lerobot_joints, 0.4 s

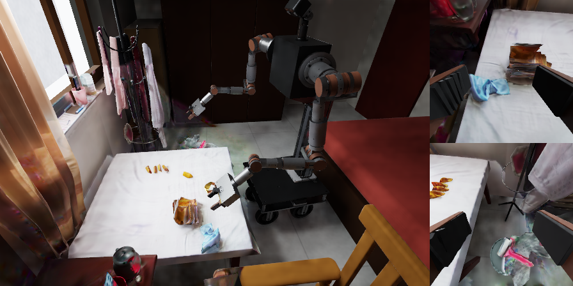R joints -101 78 112 -99 24 46 -11, 666 -466 224, 74 -1 -67, 1 -100 2, 72. L joints -81 -89 92 -99 13 44 -21, 665 458 219, 74 0 -67, 0 -100 0, 72. Torso joints 581. Base. Camera 817 1234 1111, -17 -81 -56, -98 21 0
{"right_j1.pos": -100.6, "right_j2.pos": 77.5, "right_j3.pos": 112.5, "right_j4.pos": -98.8, "right_j5.pos": 24.0, "right_j6.pos": 46.3, "right_j7.pos": -10.7, "right_grip.pos": 100, "left_j1.pos": -81.2, "left_j2.pos": -89.3, "left_j3.pos": 92.2, "left_j4.pos": -99.2, "left_j5.pos": 13.2, "left_j6.pos": 44.2, "left_j7.pos": -20.9, "left_grip.pos": 100, "t1.pos": 580.7, "forward.pos": 0.0, "left.pos": 0.0, "turn_left.pos": 0.0}

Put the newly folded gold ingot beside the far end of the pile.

{"right_j1.pos": -100.6, "right_j2.pos": 77.5, "right_j3.pos": 112.5, "right_j4.pos": -98.8, "right_j5.pos": 24.0, "right_j6.pos": 46.3, "right_j7.pos": -10.7, "right_grip.pos": 99, "left_j1.pos": -81.3, "left_j2.pos": -89.3, "left_j3.pos": 92.2, "left_j4.pos": -99.2, "left_j5.pos": 13.2, "left_j6.pos": 44.2, "left_j7.pos": -20.9, "left_grip.pos": 100, "t1.pos": 580.7, "forward.pos": 18.7, "left.pos": 3.1, "turn_left.pos": 2.2}
